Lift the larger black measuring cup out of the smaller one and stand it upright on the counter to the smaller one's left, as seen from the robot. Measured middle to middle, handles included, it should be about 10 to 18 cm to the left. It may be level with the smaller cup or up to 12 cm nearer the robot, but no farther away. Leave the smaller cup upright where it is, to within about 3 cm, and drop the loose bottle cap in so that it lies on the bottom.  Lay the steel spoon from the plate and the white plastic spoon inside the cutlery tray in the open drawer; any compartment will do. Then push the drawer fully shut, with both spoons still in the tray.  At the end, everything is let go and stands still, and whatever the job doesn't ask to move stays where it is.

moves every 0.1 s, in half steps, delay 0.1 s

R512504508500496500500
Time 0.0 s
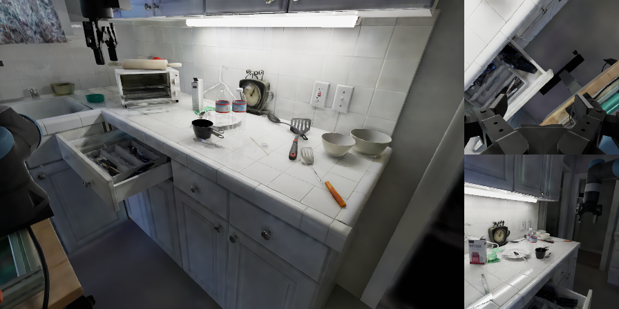C528 R405523435499600501505501400085

R540514532502486498500
R581532567503470495500
R614554606505454493500
R634580641505442493500
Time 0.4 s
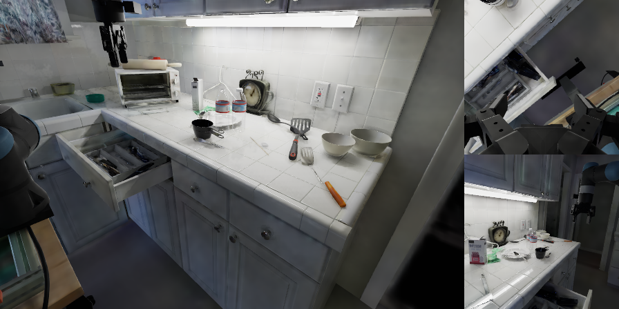C528 R417528445502600503521502402085

R637610671507434491500
R629638691506430489500
R608660700506430489500
R581672697506432489500
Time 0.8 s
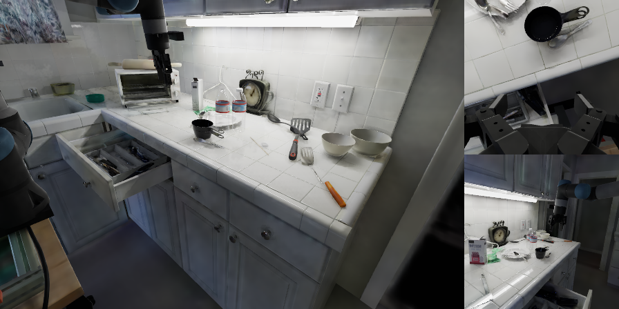C528 R442550478506599508560503420085

R552674682505436491500
R527662654505444491500
R510632618503456493500
R501586573503474495500
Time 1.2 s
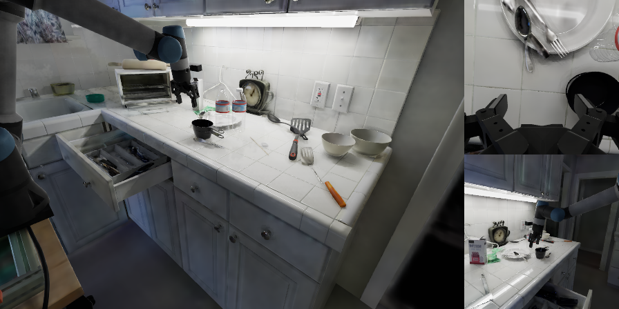C528 R449579507508599514584501446085

R497540531500488498500
R495512507
R496504501
R496504501
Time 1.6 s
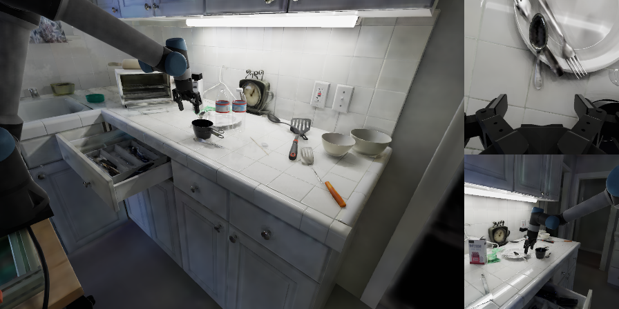C528 R449584511509598515587500450085

R498504500
R498504500
R498504500
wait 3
R500512502500500500460
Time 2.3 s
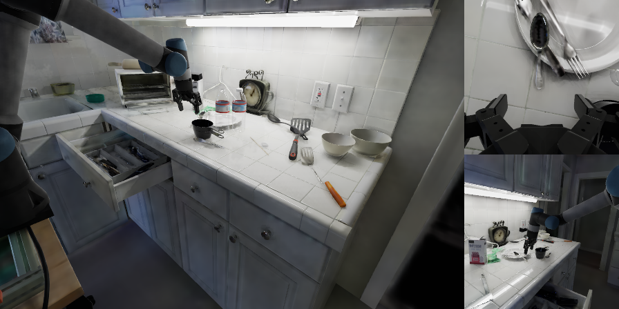C528 R449584512509599515587500451085

R501524506500500500460
R501532508500500500460
R499534508500500500460
R499534508500502500472
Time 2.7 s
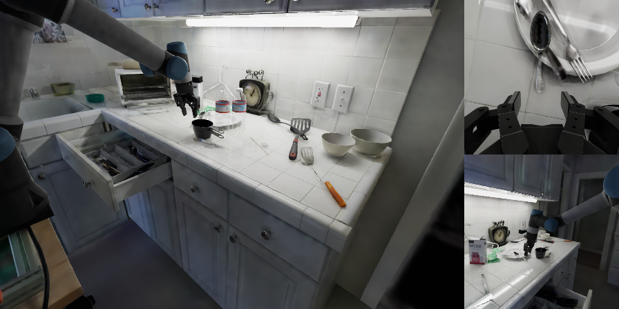C528 R449589513509599515587500451042

R501530508500502500482
R503530506
R503530504
R501532504
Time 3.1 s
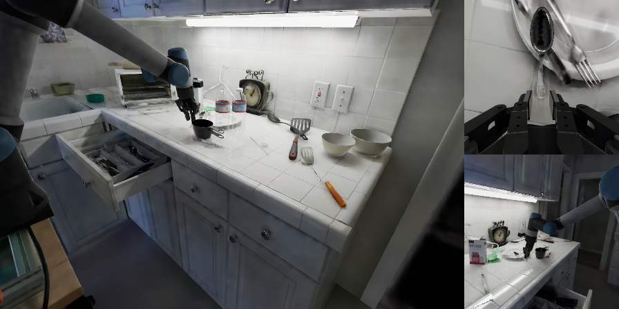C528 R450594514509598515587500450024

R501530504
R501524504
R502518502
R500514500
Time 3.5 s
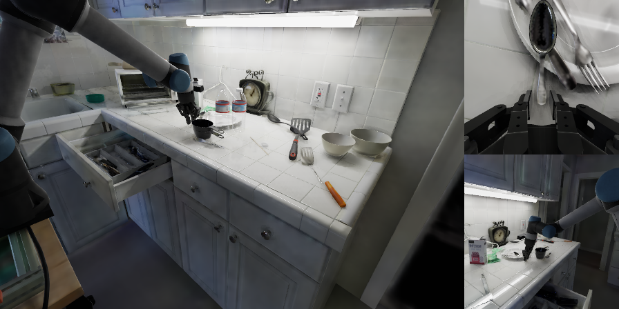C528 R450598515509599515587500450024

R500508500
R500504498
hold
hold
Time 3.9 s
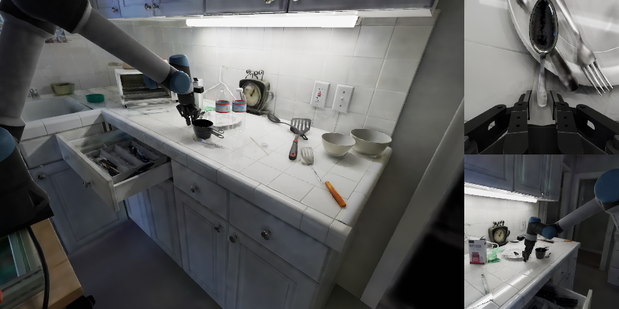C528 R450599515509599515587500450024

R502500500500500500476
R502500500500500500476
R502500500500500500478
R500502498500500500488
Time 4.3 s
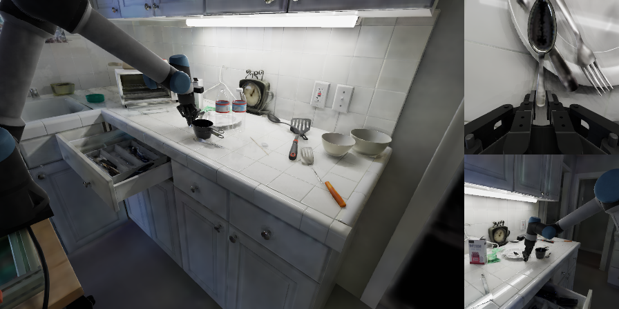C528 R450599515509599515587500450012

R500502500500500500488
R500500500500500500488
hold
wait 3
R500488498
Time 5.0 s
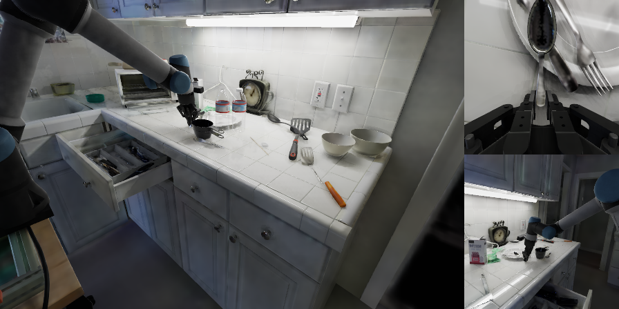C528 R450599515509598515587500450012

R500476498
R502466500
R502462502
R502460502
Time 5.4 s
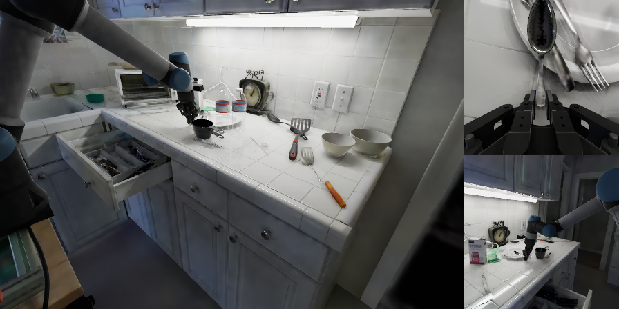C528 R449596515508599514587500450012

R502460502
R505470503
R505482503
R505488503
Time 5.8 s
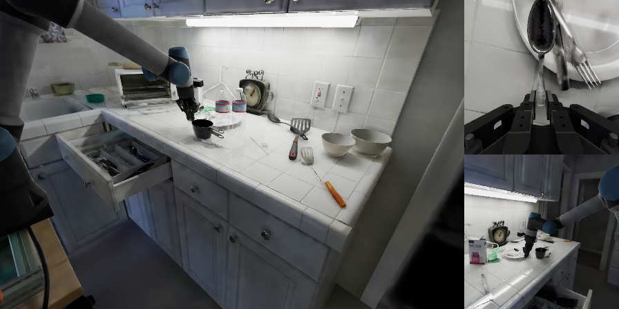C528 R449592515508599514587500450012

R502490502
R502490502
R502490502
R502494502
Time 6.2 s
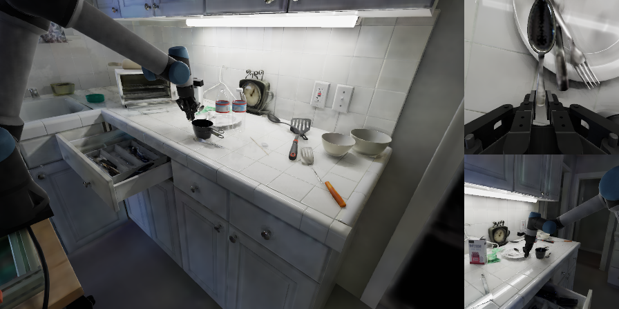C528 R450591515508599515587500450012

R502496502
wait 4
R480500499498494500490
R428502494495478497490
R355504483490456492490
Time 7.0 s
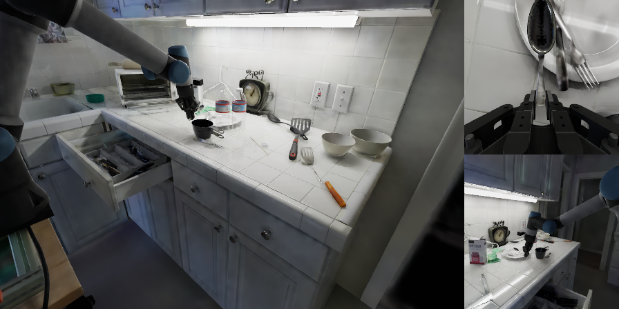C528 R446591515508599514589499454012

R291510463486434488490
R254516437481420485490
R245524410479414485490
R260528392479414483490
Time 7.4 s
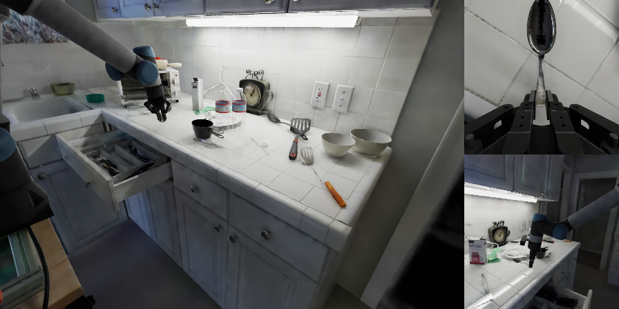C528 R405593505512599509599488499012

R293530386481422487490
R342526396486438488490
R402520426491460493490
R455512463495482497490
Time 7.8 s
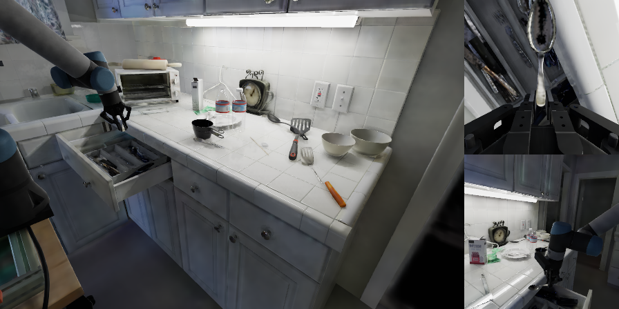C528 R374597486517598505590483540012

R488506490
R496504499
R496504499
R498504498
R497504496
R498504498
hold
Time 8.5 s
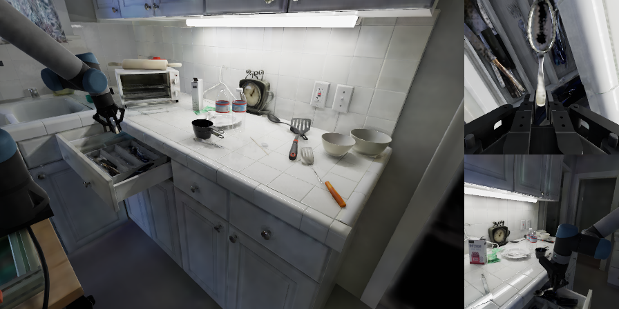C528 R373598485517598505589483542012

hold
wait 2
R503516504498494498490
R511556514495482495490
R520608521488466492490
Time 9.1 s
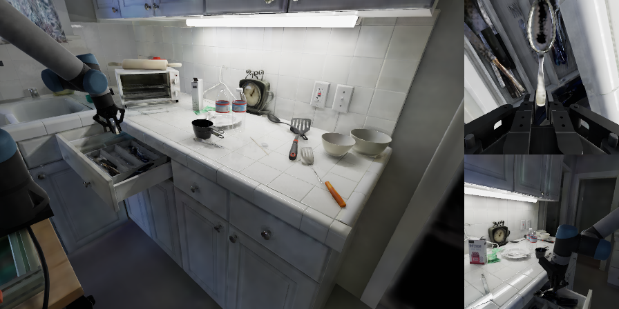C528 R374601486518598504587482546012

R522648521486454488490
R516660509483452487490
R508644497484456489490
R503600491487470494490
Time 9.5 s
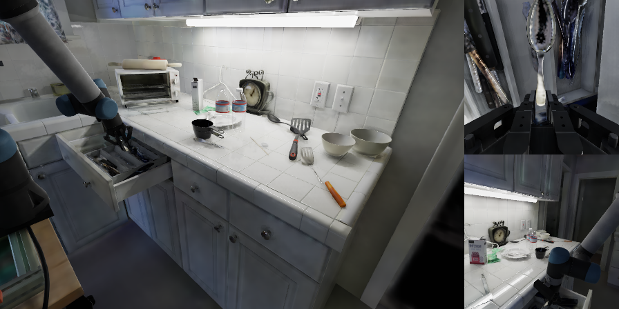C528 R377628489525597501569481570012

R501548492493484497490
R499512496
hold
hold
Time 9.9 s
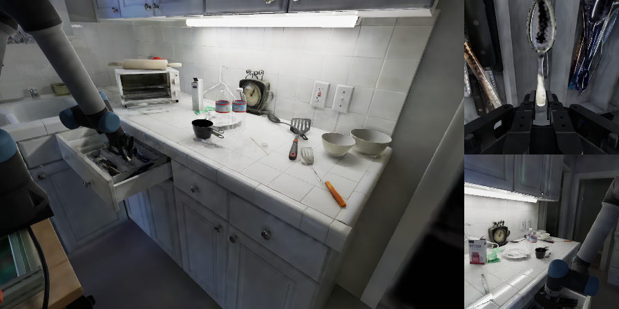C528 R377634488526597500564482575012

hold
R502512500
R504520501
R506526501
R509522503
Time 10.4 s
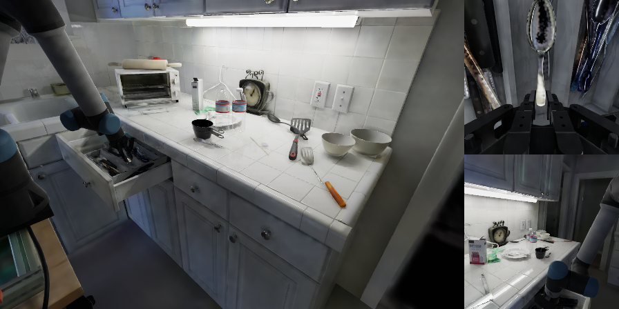C528 R378636488526597500564483575012

R509520503
R507514503
R504510501
R504506501500502500514
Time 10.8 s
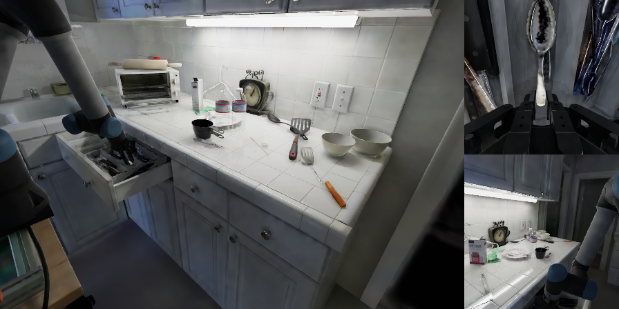C528 R378639488526597500564483575012

R504504501500502500509
R504502501500502502509
R502502502
hold
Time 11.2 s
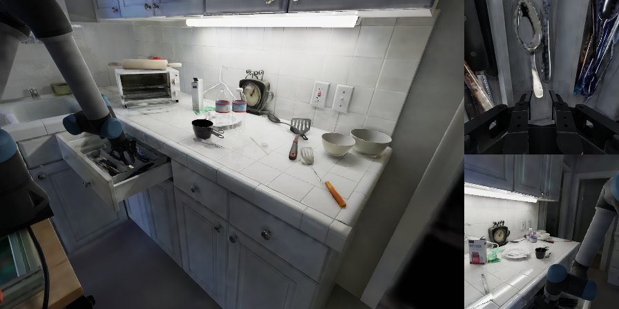C528 R379640488525597500565483574021

hold
R498488502
R494476501
R492468501
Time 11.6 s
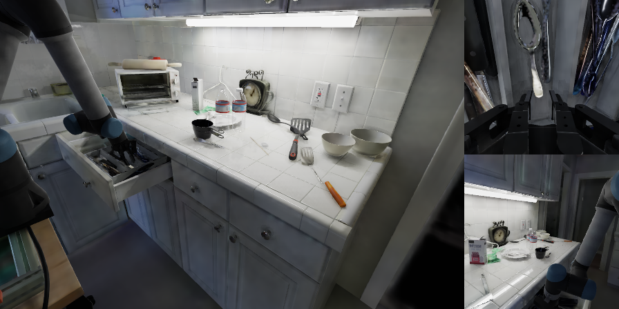C528 R378638488525597500565483574021

R492466501
R492470499
R494480499
R496492499
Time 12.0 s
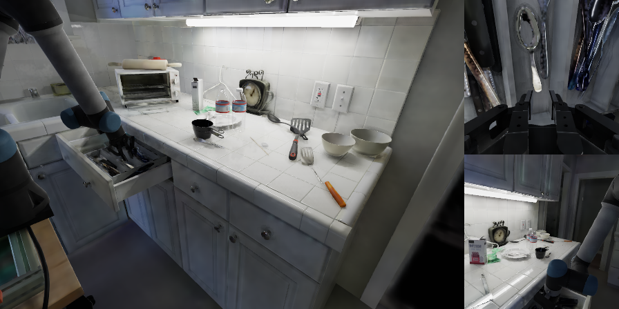C528 R377633488525597500565483574021

hold
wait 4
R502486500502504500500
R506446499504516499500
R511396492508530501500
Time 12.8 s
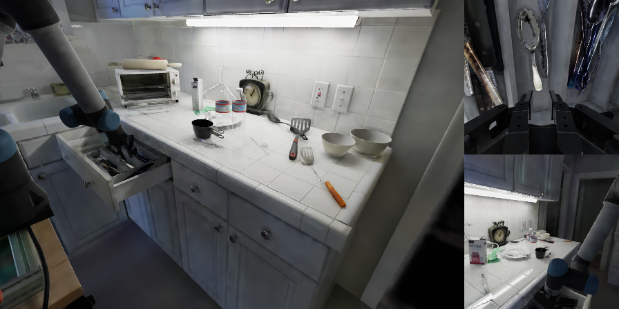C528 R377630488525597500567482572021

R513360481511542502500
R509352472513544504500
R502368467511540502500
R502408475509528503500
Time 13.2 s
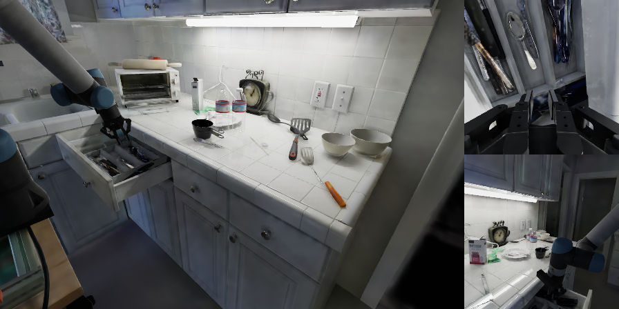C528 R378605483524597500583480551021

R502456487504514501500
R504490499
hold
hold
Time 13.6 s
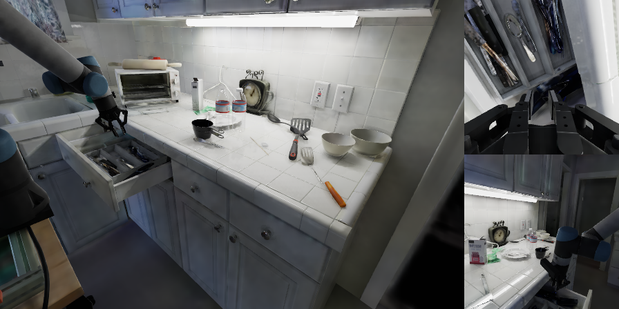C528 R378600482523597500586479546021

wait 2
R515496514502506502500
R554488543507522505500
R610476582514544510500
R669466611519564515500
R717460617523578518500
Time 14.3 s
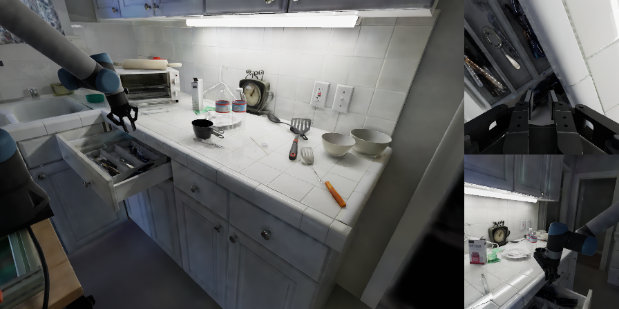C528 R395596494518598503595481523021

R749460603526584520500
R759464577526584520500
R742470547523574518500
R701478524519560515500
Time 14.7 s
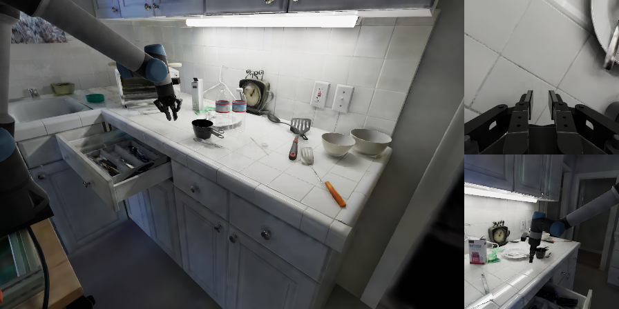C528 R440589510510599512595494470021

R631486508512538510500
R559496502505518505500
R514502498
hold
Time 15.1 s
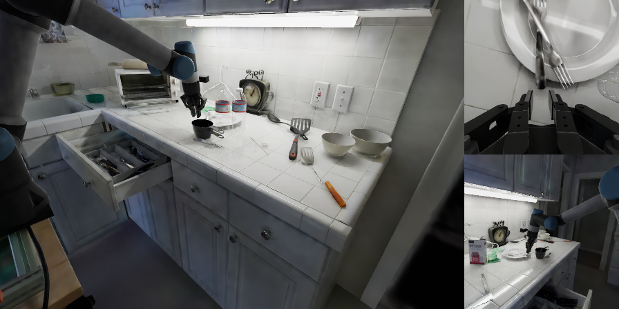C528 R457587511508598516589500455021

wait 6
R500508502500498500507
R500514502500496500507
R502518502500494500506
R500516502
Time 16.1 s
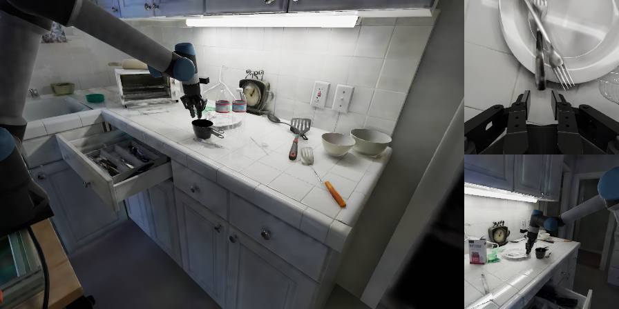C528 R457589511508598516590500456028

R502514502500496500500
R500512502
R500508502
R500508502
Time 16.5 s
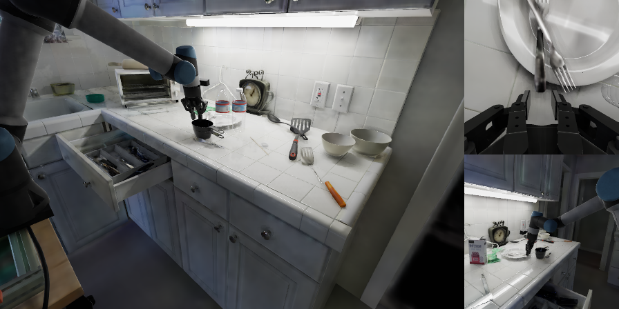C528 R457591511507598516591500458028

R500508502
R500510502
R498508502
R498508502
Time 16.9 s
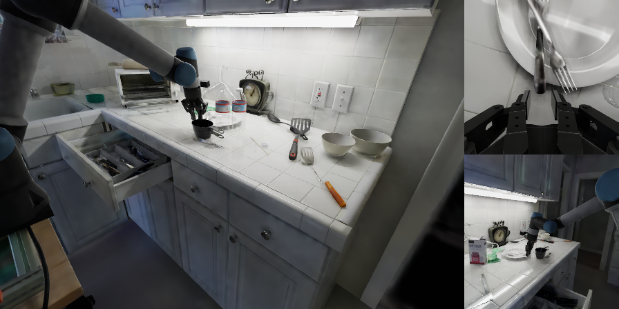C528 R458592511507598516591500458028

R498506502
R498506502
R498506502
R498506502
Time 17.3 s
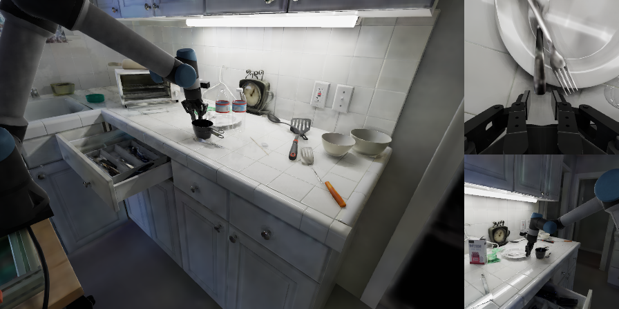C528 R458593511507598516591500458028

R498506502
R498506502
R498506502
R498506502
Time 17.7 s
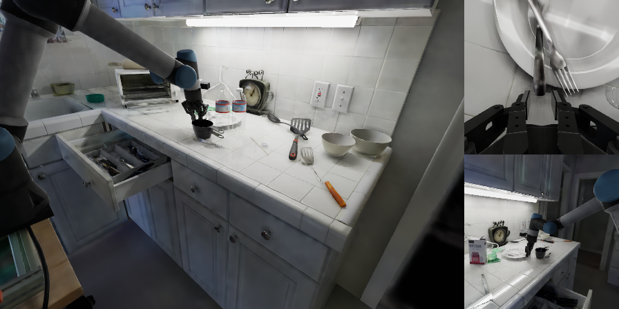C528 R458594511507598516591500458028

R498506502
R498506502
R499506504
R496504503
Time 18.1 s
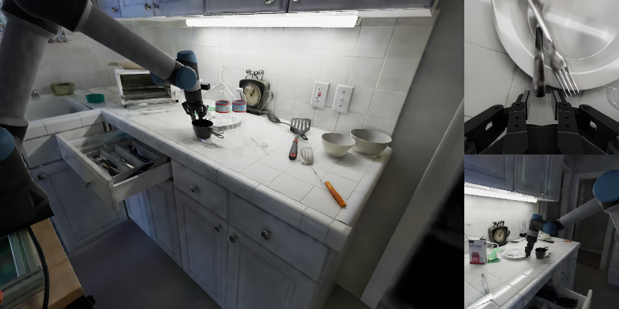C528 R458595512507598516591500458028

R496502503
hold
R499498504
R499498504
R500498502500498500472
